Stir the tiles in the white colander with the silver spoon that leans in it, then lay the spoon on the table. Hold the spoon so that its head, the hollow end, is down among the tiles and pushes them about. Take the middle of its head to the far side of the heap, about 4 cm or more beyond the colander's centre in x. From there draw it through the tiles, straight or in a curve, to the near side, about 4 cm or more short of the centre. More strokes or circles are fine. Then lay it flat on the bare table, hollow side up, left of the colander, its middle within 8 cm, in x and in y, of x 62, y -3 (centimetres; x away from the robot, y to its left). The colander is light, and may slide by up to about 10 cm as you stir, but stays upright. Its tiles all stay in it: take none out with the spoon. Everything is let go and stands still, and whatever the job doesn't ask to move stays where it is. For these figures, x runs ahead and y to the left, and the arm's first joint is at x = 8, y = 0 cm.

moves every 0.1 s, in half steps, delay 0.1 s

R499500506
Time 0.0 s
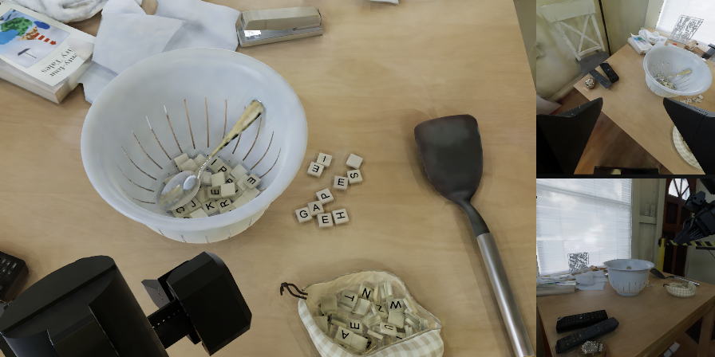C558 R466615293458567562582498557086

R500498522503502494500
R500494547506504491500
R499492571507506485500
R503496594508508481500
R506502611508510477500
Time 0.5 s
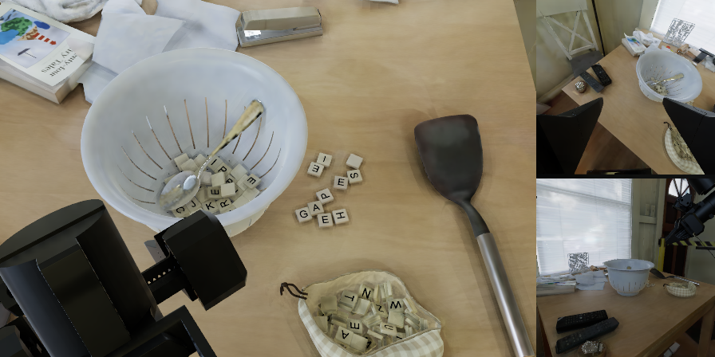C558 R466615304466568565584490554086

R512510624509510473500
R520518634507512471500
R528530639507512471500
R534544638506512469500
R541554633504512468500
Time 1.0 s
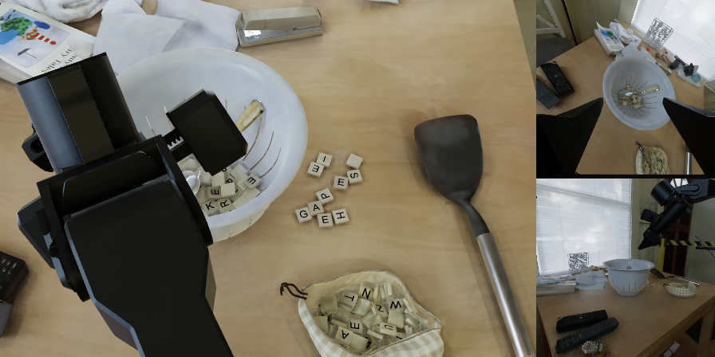C558 R471622340491569571582465544086

R547560624501510470500
R551566613501510472500
R552566597501510474500
R550562580498508475500
R543554563497506481500
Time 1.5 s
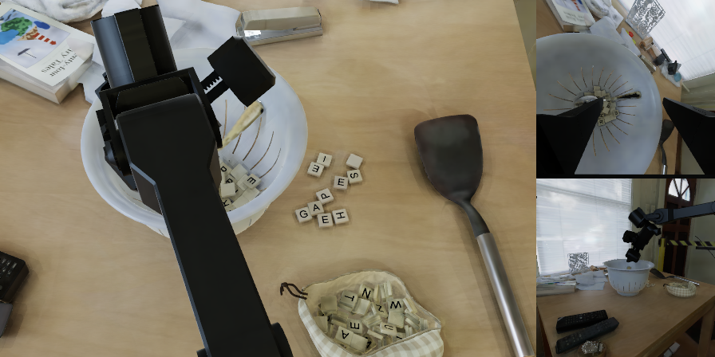C558 R484640366514569571575445538086

R533540545499504486500
R520524526499504492500
R508506510
hold
hold
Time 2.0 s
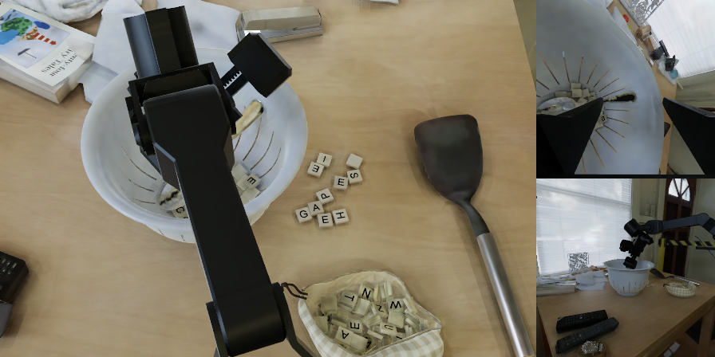C558 R489646372521569570572441537086

hold
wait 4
R502512498498502500460
R504520499498502502460
R509528497498504502460
R509530497498506500460
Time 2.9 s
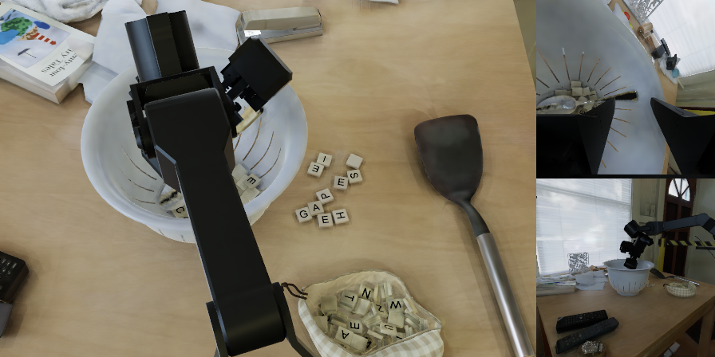C558 R489649372521570569572441538040

R508528499498506500471
R508526499498506502482
R506530499
R508530499496506499500
R506530501496506499500
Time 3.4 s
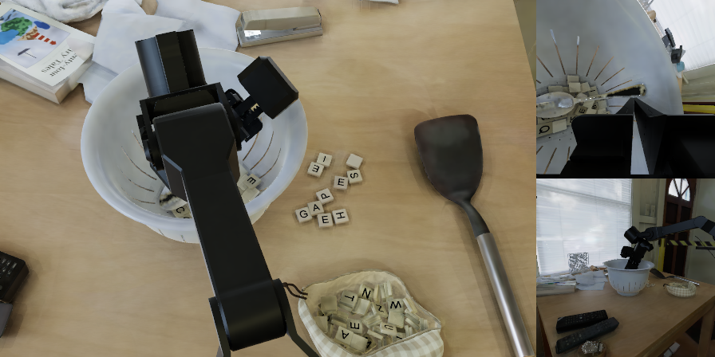C558 R491656371524571566574442535000

R506526501
R506528501498504502500
R506528501498506502500
R506526501498506502500
R504528503496504501500
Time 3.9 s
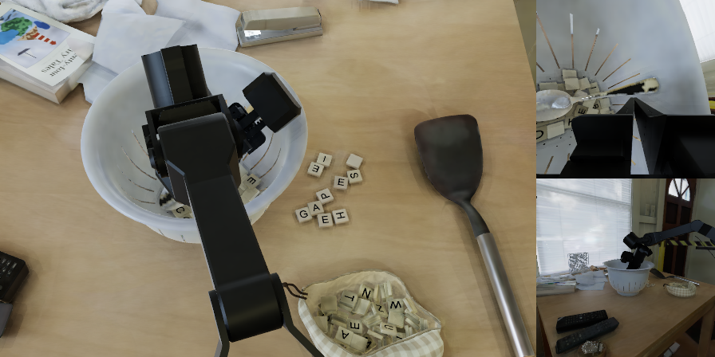C558 R493663371526573563576444533000

R501518504
R499508506
R490502510504498499500
R485498518507496497500
R478498520507494497500
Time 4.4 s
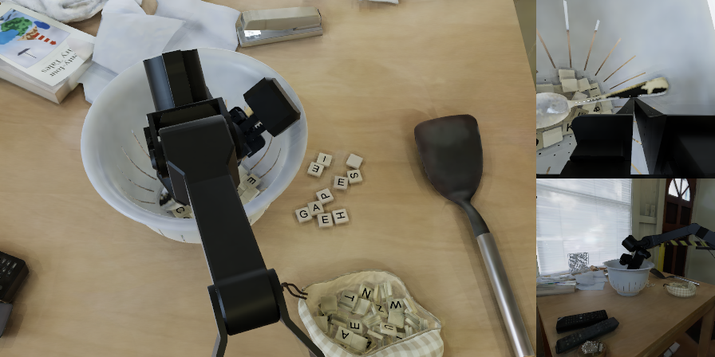C558 R492665373527573563576444533000

R480496521507492497500
R480496521509492497500
R478496520509492497500
R476496518509490497500
R475496516509488496500
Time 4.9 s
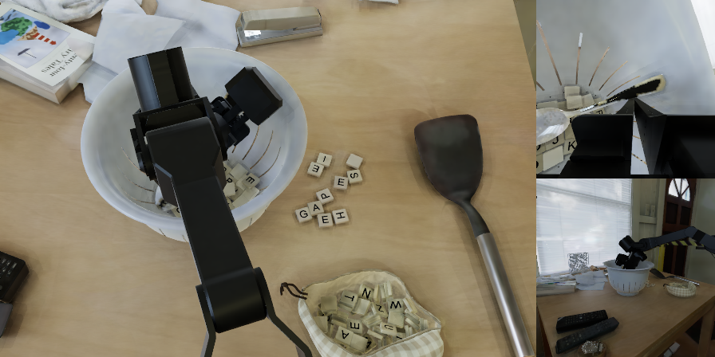C558 R487664378524568570572440534000

R474494511507486495500
R472494509505484497500
R472494509503478496500
R470494507499474496500
R477492506497476495500
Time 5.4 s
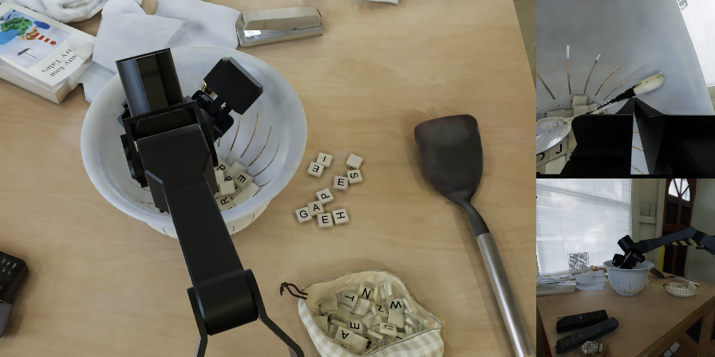C558 R480663381515564575564436542000

R479490504499478496500
R496500501500494498500
R509508497502508500500
R514500492507514505500
R514494490511512508500
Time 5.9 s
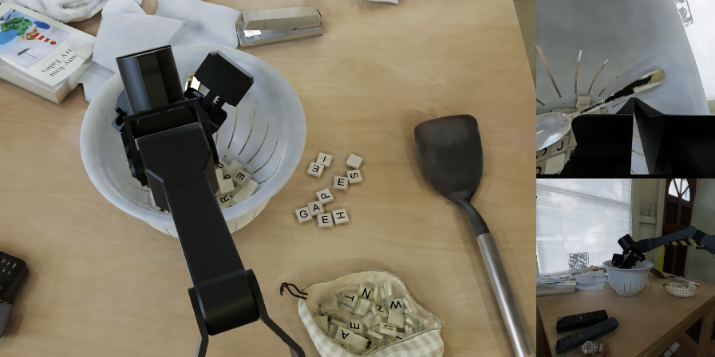C558 R479662380511564576561435545000

R510458490517512517500
R508432489522512526500
R503448492515506519500
R502482498505502507500
R500504500
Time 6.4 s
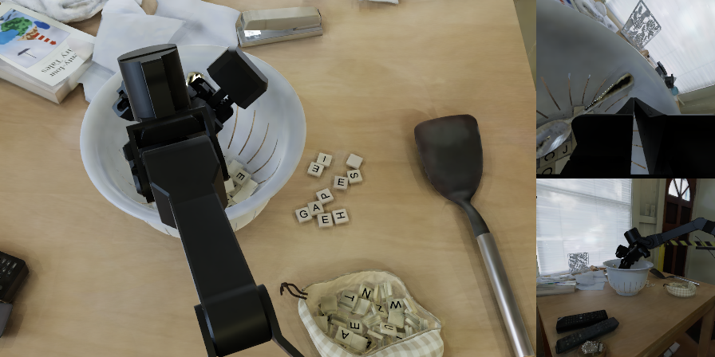C558 R480652379509555583572439532000

hold
hold
hold
R498500502499504516532
R493502503499508530532
R491504504499512536525
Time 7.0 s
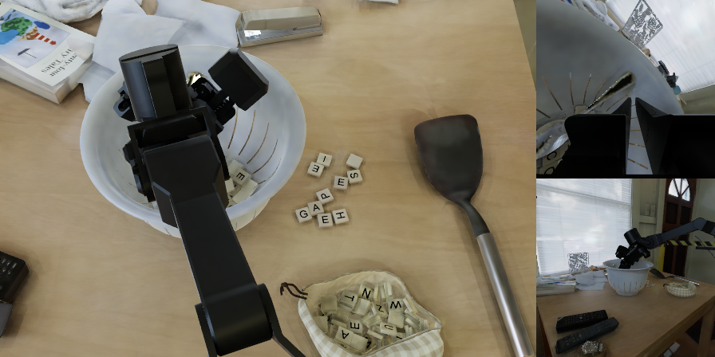C558 R479653379506556583579446531028

R491506504498512536500
R491506504498512536500
R491502504497512538500
R495504505496512536500
R495504507496514536500
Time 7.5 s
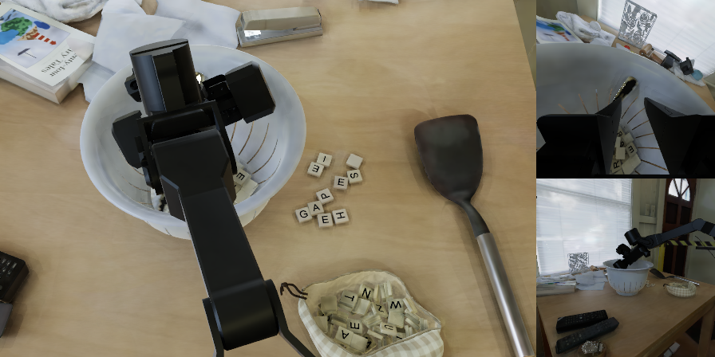C558 R478653380499558582593471522032

R495502505495514538500
R495504503495516538500
R495500503495516538500
R497502506494516535500
R497502506494516535500
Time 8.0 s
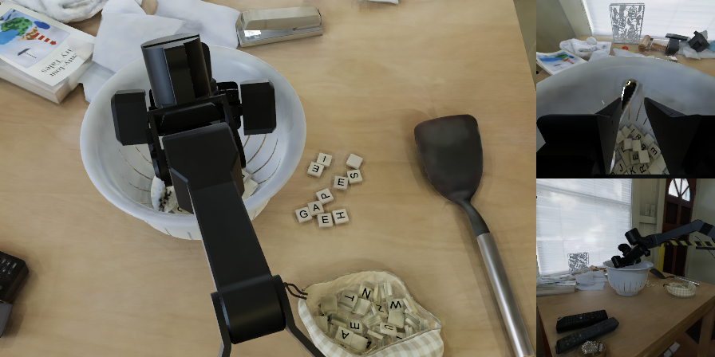C558 R477654381492559580600502509032

R497502504493516537500
R495502503492514531500
R495502505493510525500
R494504509496504513500
R494510509497500506500
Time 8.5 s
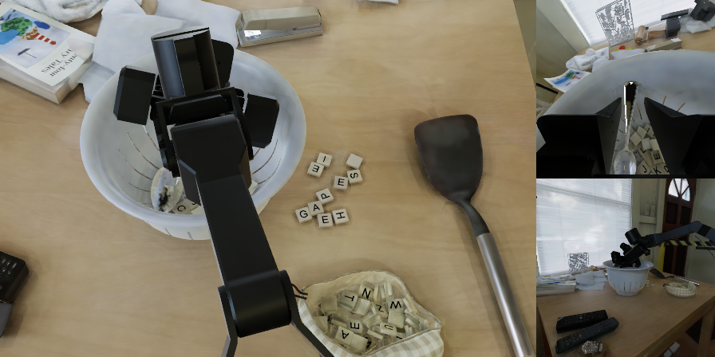C558 R476655383485561578596529495032

R495506505
R497506506
R497508506
R497508506
R497508506498498500500
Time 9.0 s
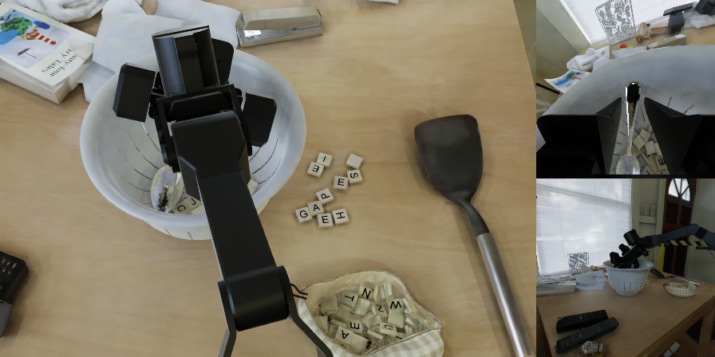C558 R476656384485561578596529495032

R497506506
R497506504
R497508504
R497508506500498498500
R497508506
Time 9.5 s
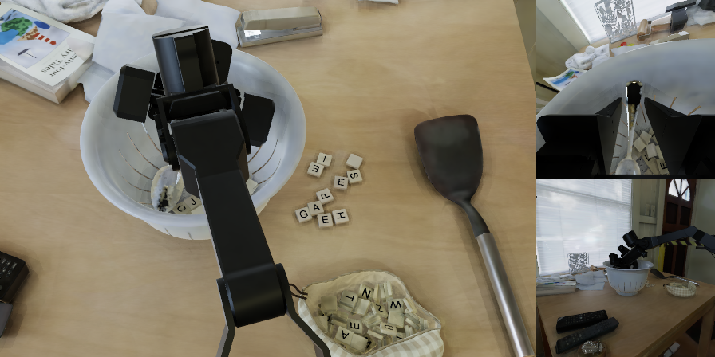C558 R475658385484562577596529496032

R499508506
R497510506
R497508506
R497504504
hold
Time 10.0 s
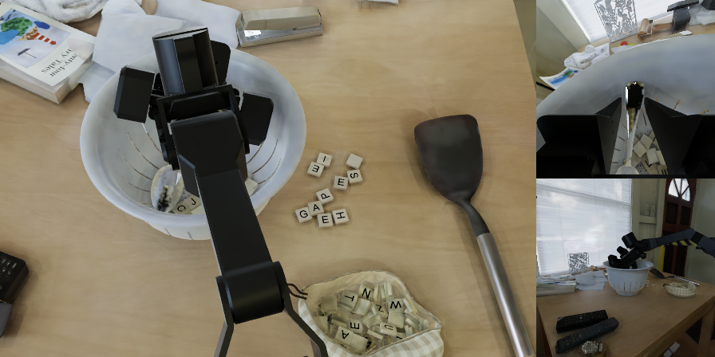C558 R474660387484562577596528497032

hold
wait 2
R502502500498500500495
R502502500498500500495
R500502500500498500495
R500500500500500500495
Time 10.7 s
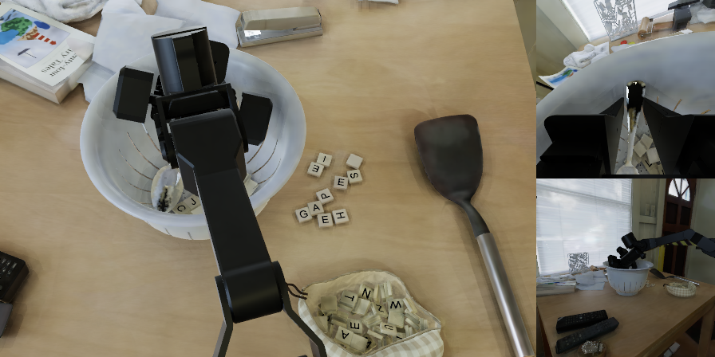C558 R474660387484562577596528497026

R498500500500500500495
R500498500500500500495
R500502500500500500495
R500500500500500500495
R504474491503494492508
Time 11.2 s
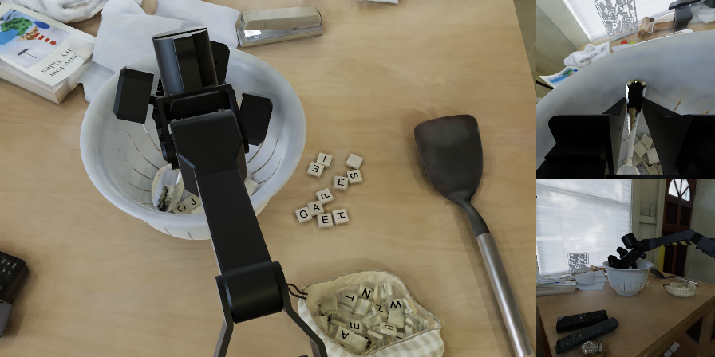C558 R474660387484562577596528497021

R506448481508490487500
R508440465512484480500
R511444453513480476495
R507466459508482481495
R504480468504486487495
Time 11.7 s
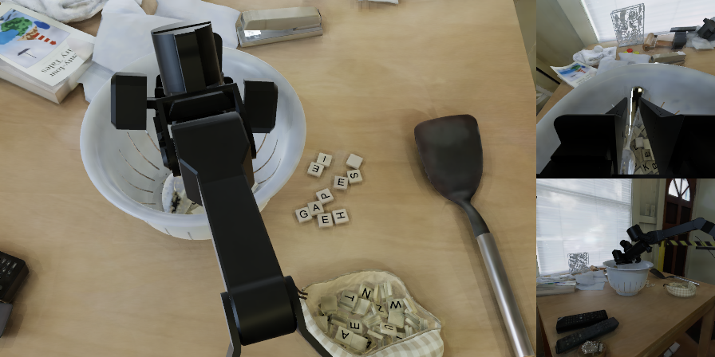C558 R476649380483559579598514511012

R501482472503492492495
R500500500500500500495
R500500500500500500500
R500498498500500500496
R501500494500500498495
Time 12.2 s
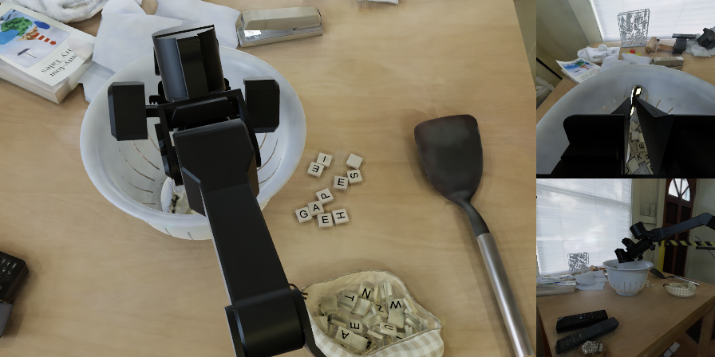C558 R476647376482559579598510515003

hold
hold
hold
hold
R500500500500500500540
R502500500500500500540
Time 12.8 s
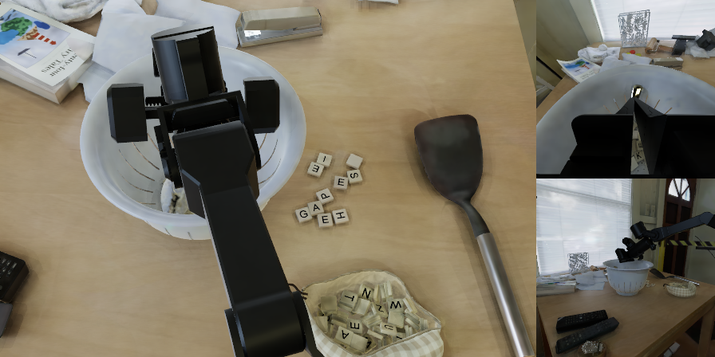C558 R476646376482558579598510515010

R500500500500500500535
R500502500500500500513
hold
hold
hold
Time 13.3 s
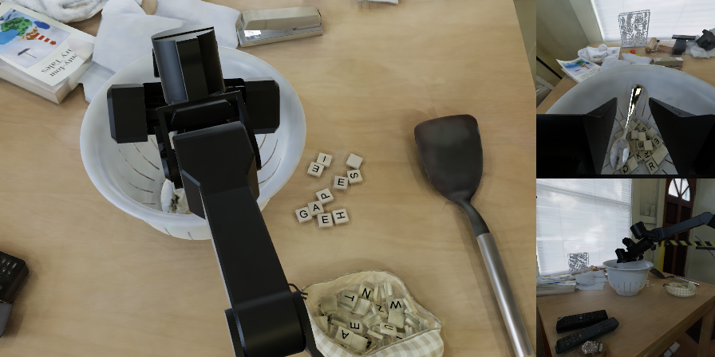C558 R476646376482558579598510515045

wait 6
R501508506497504504486
R502518513495510507486
R501522516494514509500
R501522516494516509505
R499520514494516509500
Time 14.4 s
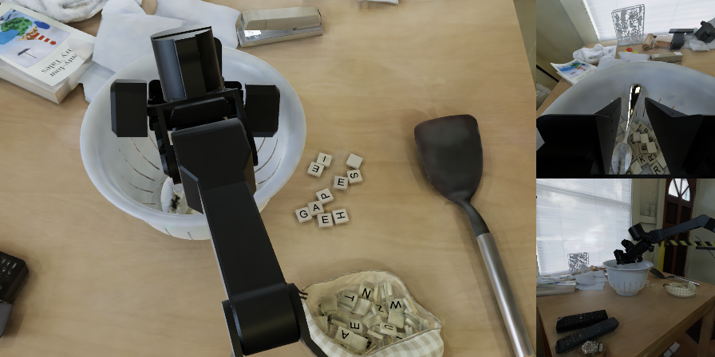C558 R476649378485560579599514508032

R500520512494516509500
R501514508497512508500
R501512508497510506500
R498512510499508506500
R498512510499508504500
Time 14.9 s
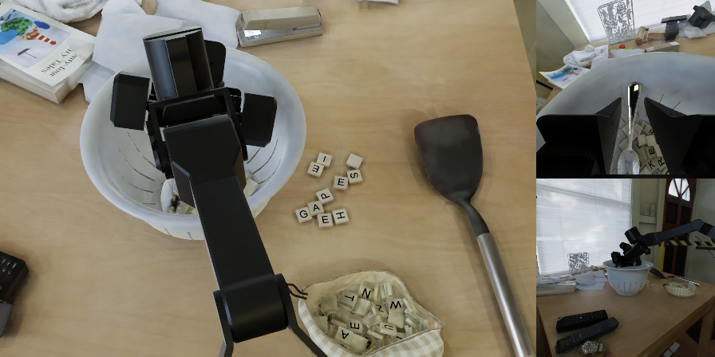C558 R477654381490562578598520497032

R498512510
R498510510
R501510508
R501510506
R499506506
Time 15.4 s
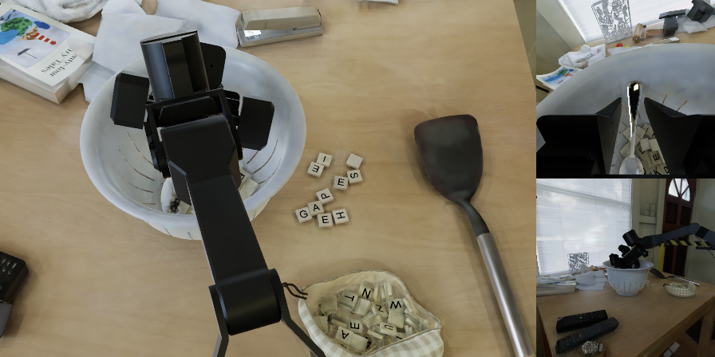C558 R476657383492562578597521493032

R501502506
R501504506
R499506506
R499508506
R499506508
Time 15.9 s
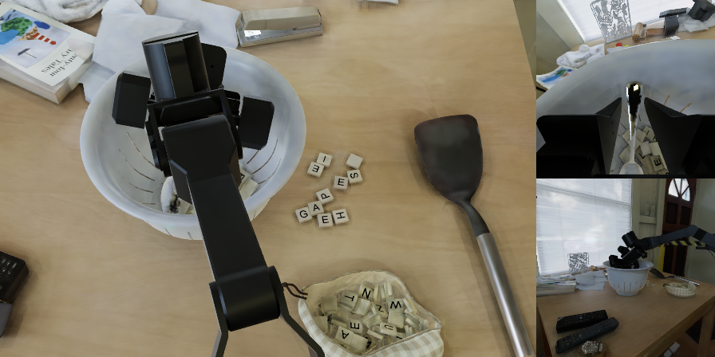C558 R476659384492562578597521493032

R499506506
R501506506
R501504506
R499504508
R499504508
